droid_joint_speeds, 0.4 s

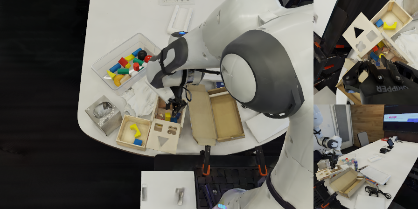R joints 26 26 -1 -132 16 139 66, 384 218 163, -35 5 -94, 78 57 -26, 41. Camera -10 293 1008, 45 -2 -89, -1 -100 1

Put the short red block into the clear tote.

[-0.02, 0.26, 0.02, 0.11, 0.03, 0.11, -0.05, 0.55]
